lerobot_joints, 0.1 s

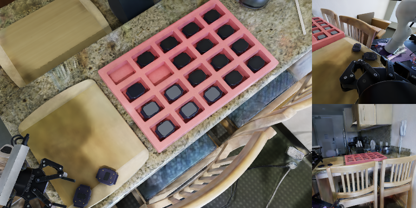R joints 38 18 11 -110 -27 74 -24, 343 202 57, -22 -83 -52, -97 23 4, 65. Camera 308 -38 848, 35 0 -94, 0 -100 0
{"j1.pos": 38.0, "j2.pos": 18.3, "j3.pos": 10.5, "j4.pos": -109.7, "j5.pos": -26.7, "j6.pos": 73.9, "j7.pos": -24.2, "grip.pos": 73}

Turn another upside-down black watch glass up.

{"j1.pos": 38.4, "j2.pos": 19.5, "j3.pos": 10.3, "j4.pos": -108.2, "j5.pos": -28.1, "j6.pos": 71.8, "j7.pos": -22.5, "grip.pos": 73}
